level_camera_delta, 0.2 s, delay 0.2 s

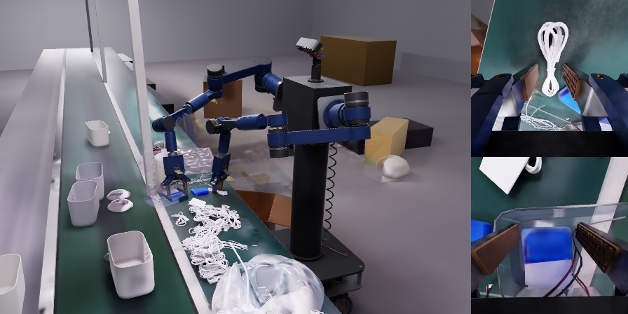R -256 827 1758, 12 94 -32, -80 -9 -59, 74. L -85 835 1849, -15 98 9, -51 1 -86, 36. Camera 851, 0 34 94, 100 0 0

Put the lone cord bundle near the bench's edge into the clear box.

R497512497498501501501 L500500500500500500499
